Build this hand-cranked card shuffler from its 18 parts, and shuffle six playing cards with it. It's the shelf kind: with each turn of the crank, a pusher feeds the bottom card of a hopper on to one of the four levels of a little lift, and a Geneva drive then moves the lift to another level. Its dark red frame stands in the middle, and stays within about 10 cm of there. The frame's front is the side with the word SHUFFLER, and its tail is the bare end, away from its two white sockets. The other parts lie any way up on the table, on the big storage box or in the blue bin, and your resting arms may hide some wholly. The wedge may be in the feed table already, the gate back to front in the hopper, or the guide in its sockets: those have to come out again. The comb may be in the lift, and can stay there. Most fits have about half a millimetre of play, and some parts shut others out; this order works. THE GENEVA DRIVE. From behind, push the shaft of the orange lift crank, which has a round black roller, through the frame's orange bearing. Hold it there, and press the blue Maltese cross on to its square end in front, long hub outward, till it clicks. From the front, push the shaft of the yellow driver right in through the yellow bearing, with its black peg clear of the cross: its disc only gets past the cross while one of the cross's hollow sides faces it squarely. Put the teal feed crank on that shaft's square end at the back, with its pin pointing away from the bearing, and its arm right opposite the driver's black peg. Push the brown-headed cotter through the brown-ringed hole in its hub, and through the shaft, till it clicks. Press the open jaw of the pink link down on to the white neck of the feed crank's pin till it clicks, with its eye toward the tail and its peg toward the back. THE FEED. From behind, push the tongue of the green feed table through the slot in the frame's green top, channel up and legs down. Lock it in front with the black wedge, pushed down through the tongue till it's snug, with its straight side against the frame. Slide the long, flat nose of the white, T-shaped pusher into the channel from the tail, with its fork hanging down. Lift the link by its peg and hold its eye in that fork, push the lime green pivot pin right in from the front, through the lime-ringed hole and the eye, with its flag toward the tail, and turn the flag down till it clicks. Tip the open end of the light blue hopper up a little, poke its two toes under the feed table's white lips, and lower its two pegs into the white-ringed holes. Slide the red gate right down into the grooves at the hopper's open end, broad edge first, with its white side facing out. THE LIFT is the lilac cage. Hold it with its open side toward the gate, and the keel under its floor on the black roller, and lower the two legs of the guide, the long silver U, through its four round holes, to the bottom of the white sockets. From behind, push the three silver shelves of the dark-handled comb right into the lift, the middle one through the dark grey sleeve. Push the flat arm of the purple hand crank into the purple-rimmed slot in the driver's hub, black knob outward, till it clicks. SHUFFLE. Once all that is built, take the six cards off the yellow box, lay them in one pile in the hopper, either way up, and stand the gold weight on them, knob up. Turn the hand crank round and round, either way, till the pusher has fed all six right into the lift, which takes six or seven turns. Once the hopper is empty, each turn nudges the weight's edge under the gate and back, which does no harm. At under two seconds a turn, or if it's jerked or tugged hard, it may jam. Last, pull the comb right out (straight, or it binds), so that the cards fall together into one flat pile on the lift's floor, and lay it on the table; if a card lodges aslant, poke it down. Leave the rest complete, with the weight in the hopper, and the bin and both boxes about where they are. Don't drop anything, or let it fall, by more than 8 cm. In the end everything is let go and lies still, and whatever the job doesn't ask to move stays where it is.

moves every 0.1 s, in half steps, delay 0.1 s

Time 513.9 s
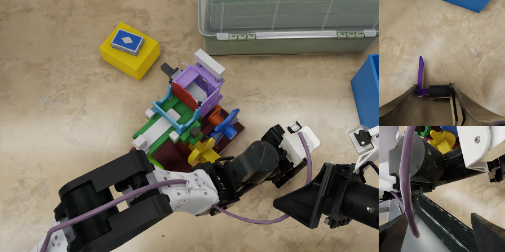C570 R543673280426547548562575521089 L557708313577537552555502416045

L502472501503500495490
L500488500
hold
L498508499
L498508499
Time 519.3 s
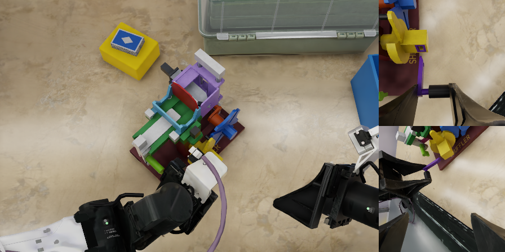C570 R543673280426547548562575521089 L505690287556560557571500430045

L511486508
L508488506
L505494503
hold
hold
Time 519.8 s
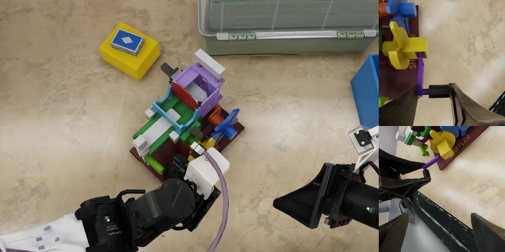C570 R543673280426547548562575521089 L506688289558559557571498430045

L498502499
hold
hold
L496502498
L496502498
L496502498
L496502498
L496502498
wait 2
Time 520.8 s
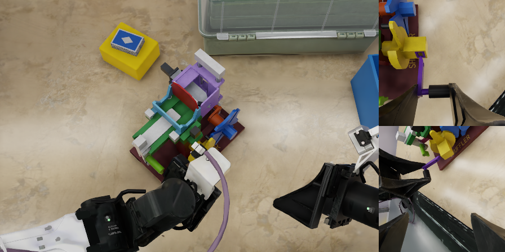C570 R543673280426547548562575521089 L506688288557559556571498429045

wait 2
L499500502
L501500503
L503500504504500497490
L502500505
L502502505505500496490
L501504507506498497490
L501506507506498497490
L500510509
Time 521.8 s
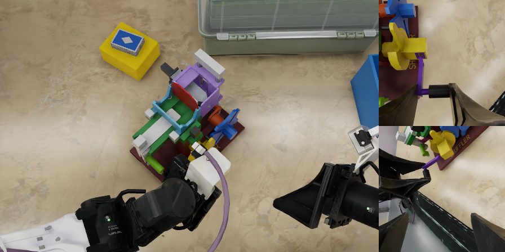C570 R543673280426547548562575521089 L507688289558558557571499429045

L500514509
L500514509
L500516509
L500516509
L499514511
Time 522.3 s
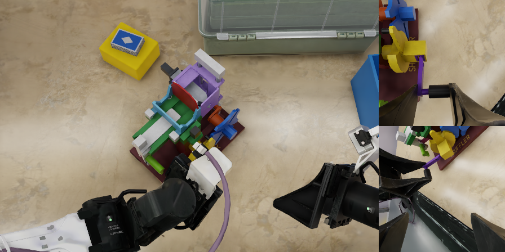C570 R543673280426547548562575521089 L507688289558558557571499429045

L499512511
L497510510
L498510508
L498510508
L498510508
L499510506
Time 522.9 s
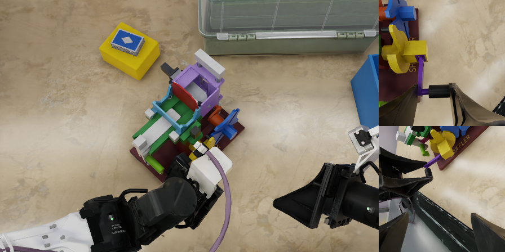C570 R543673280426547548562575521089 L507689290558558558571499429045

L500504504
hold
hold
hold
hold
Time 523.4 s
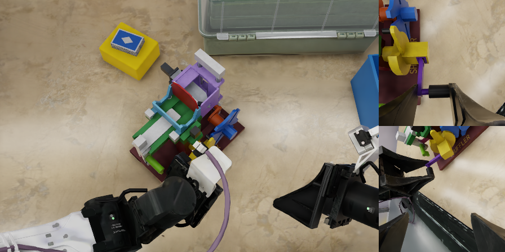C570 R543673280426547548562575521089 L507689291558557558571499430045

L502500501
L503500504501502498490
L504502505
L508502506
L509504509
L510504510
L510504510499502497490
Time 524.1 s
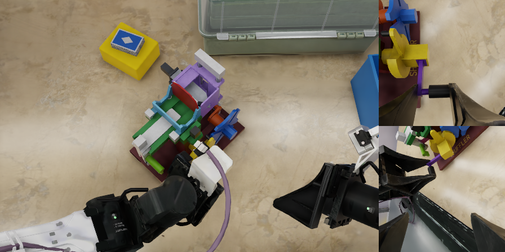C570 R543673280426547548562575521089 L508690292559556559571499430045

L510502510
L500500500500500500490
L500500500
hold
hold
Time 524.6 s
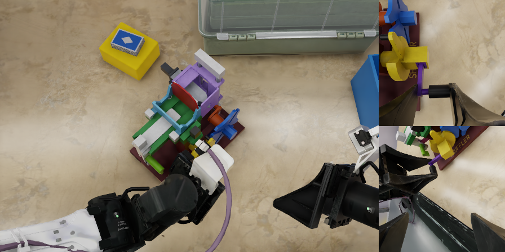C570 R543673280426547548562575521089 L509690292559555559571499429045

L502500501501500498490
L504500502502500496490
L508498506503500495490
L513496509506500494490
L513496509506500494490
L518494514505500491490
L519488515505500491490
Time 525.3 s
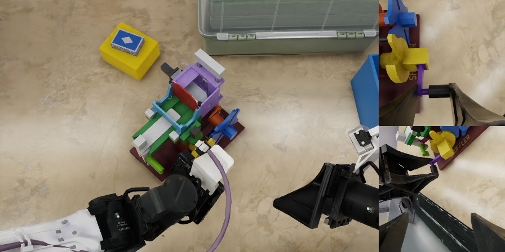C570 R543673280426547548562575521089 L509691293560554559571500429045

L521486516505500491490
L521484516503500490490
L520480513503500490490
L518480512503500490490
L517480511503500490490
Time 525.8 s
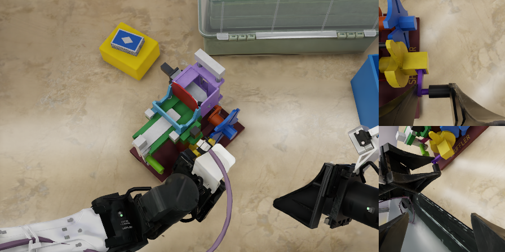C570 R543673280426547548562575521089 L511691294560553560571499429045

L512484507501502494490
L509488505
L507490504500502496490
L504494500499502497490
L501498498498502499490
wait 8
R502490501 L499498497
R503482504 L498500495499502502490
R509448521508504493500 L498500492499502502520
R517420536517504489500 L497500489497504501520
R533390561530510482500 L497500489497504501519
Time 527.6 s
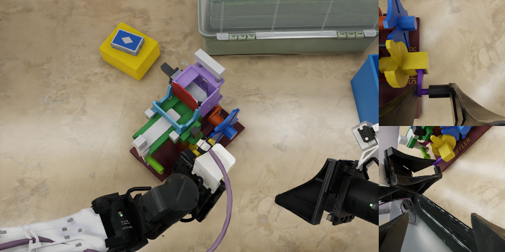C570 R544669281427547550563575521089 L511691294560553560571499429054

R550380581538514475500 L497500489
R567390595539518469500 L480492478498500504500
R578400600540518463500 L463482467497498505500
R597424604536522458460 L448468452496498507500
R609438606534524453460 L443462445494498511500
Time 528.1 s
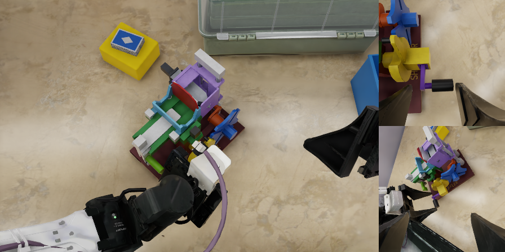C570 R554645299441543568576559528083 L508689292560553560571499429064

R626462603529526450468 L443448454492496519500
R636476602528526447495 L439438470488492527500
R647502594524524447500 L455410521487488529518
R651518587521524448500 L468388560487486529518
R650538571516522449500 L470400599485484528513
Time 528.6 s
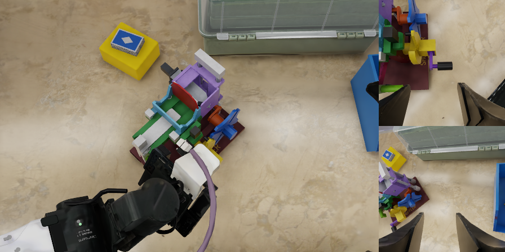C570 R579642319467548581592535517046 L501672289556556560572501431075

R646552562513520450500 L470428616480488533500
R637582546506518455500 L466468620475492534500
R627614534498518461500 L464482623472494531500
R608632519495516468500 L457496627473494524500
R593634513495514470500 L455504628474494518500
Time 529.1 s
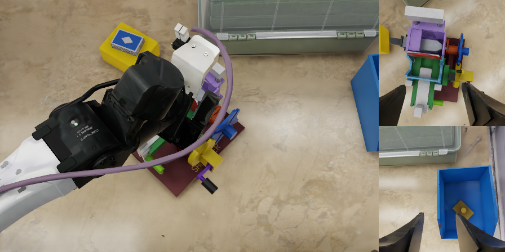C570 R605657327490553584599514503046 L496655319539566564582505444082

R570624508497510476500 L449518620476494515500
R555612507498508478500 L448528615478496511500
R537600506499506481500 L443540612480498508500
R526596507500504484500 L437548614481496506500
R512588507500502487500 L432562611480496503500
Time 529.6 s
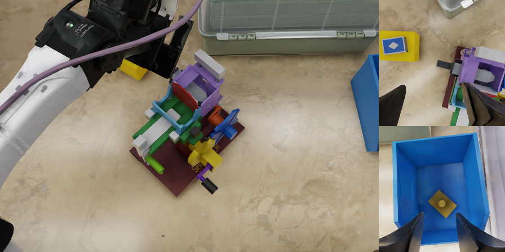C570 R615682327499560580600506496046 L484658348528575560588505453082

R501582507500500491500 L429574607481496501500
R494560508501500494500 L434592598484496500500
R488542510501498494500 L439602594488496498500
R488520510503496495500 L459606573490498497500
R490512506505498496500 L478600563
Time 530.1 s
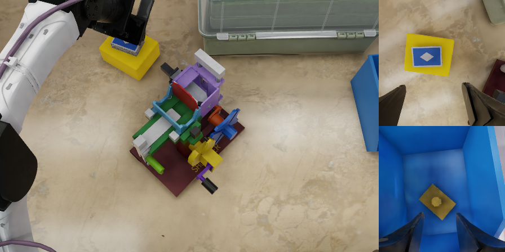C570 R616696327502563578600504495046 L466676370520582554592503461082

R491510500 L500572538500504496500
R490512497 L514552521500506496500
R488512496 L518532509500506496500
R488512496 L516522504499506497500
R489510494 L515518501
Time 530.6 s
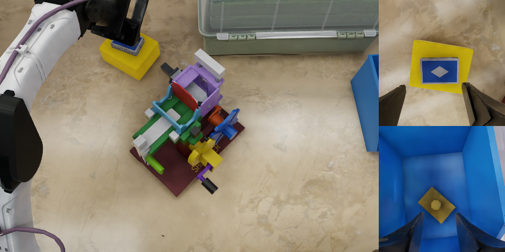C570 R616696328502561579600502495046 L463687376520582554593502462082

R494504499 L514518499
L513518498
R501494503 L513518498
L513516498
L511512497
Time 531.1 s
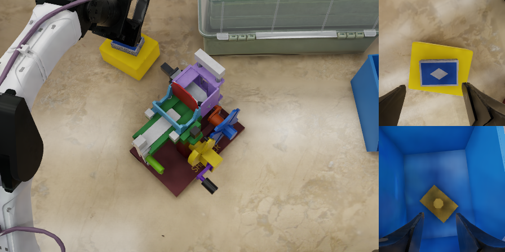C570 R615697328502562579600502496046 L463688376521582553592501461082

L506504497
L503496499
L503496499
L500496500
L500496500
L500496500
L500496500
L500496500
L500496500
L500496500
L500496500
L500496500
L500496500
L500496500
hold
L500496500
hold
L504504505501498498500
L507510508502496496500
L510522510
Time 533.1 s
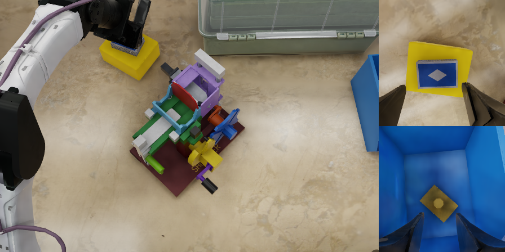C570 R615697327502562579600502496046 L464689376522582552592501460082

L512532511
L514542508
L513540505
L512544504
L510546503
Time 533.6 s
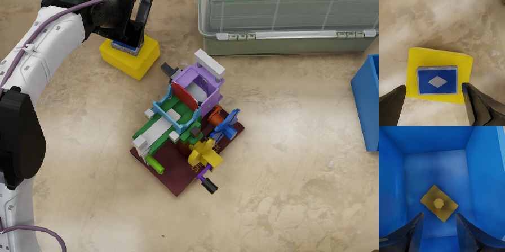C570 R615697327502562579600502496046 L465690378523581555592501461082

L509546505
L506546501
L505546498
L505544496496498500500
L505540496495500502500
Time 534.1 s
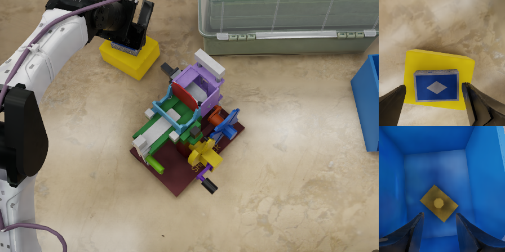C570 R615697327502562579600502496046 L465694379523581554592501461082

L505534498
L505528498
L505526498
L505524498
L505524498
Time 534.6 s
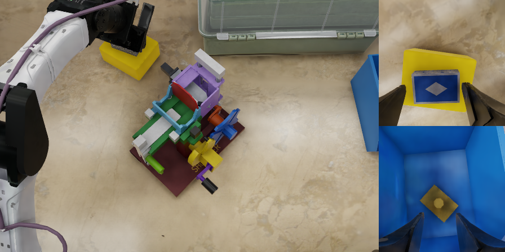C570 R615697327502562579600502496046 L465696378523581554592501460082

L505522498
L503516499
L500506500
hold
hold
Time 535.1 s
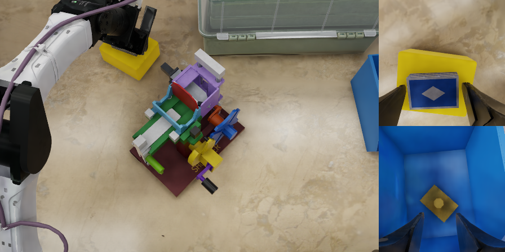C570 R615697327502562579600502496046 L466698378523582553592500460082

hold
L497504501
L497506501
L497508501
L498508499
L496508498
L497508496
L497508496
L497508496
L497508496
L497508496
L497508496
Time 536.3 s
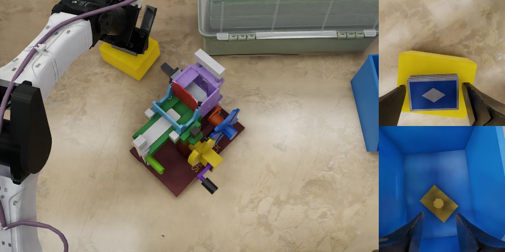C570 R615697328502562579600502496046 L466698379523581553592500460082

L497508496
L497508494
L497508494
L497508494
L497508494
L497508494
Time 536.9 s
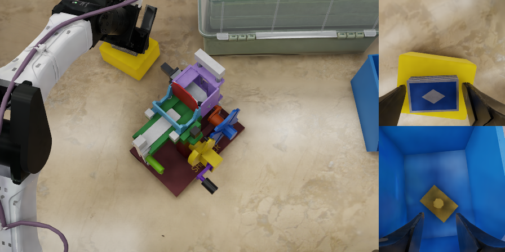C570 R615697328502562579600502496046 L466698379523581554592500460082

L497508494497500501460
L497506494497500501460
L495508493496500503460
L496508491495500502460
L496508491495500502460
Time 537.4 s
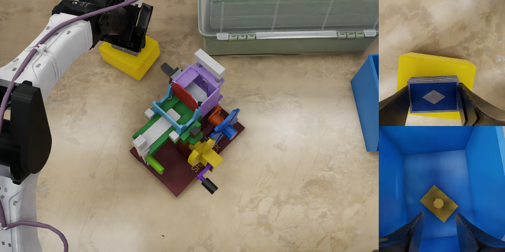C570 R615697328502562579600502496046 L466698379524581554592500460064

L496508491495500502460
L496492491
L498474492497500501490
L498462495
L498448499500500500490
L499448502
L502450510507500499490
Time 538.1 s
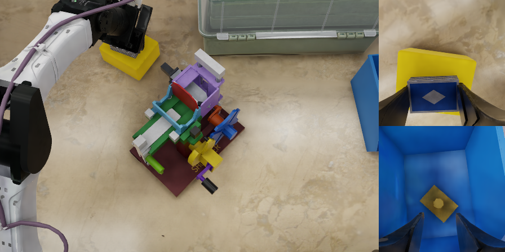C570 R615697328502562579600502496046 L466698377522583551592500461064

L503450515511500497490
L504450518513500498490
L505450521513500498490
L505450521513500498490
L506450519512500495490
L505458516511500497490
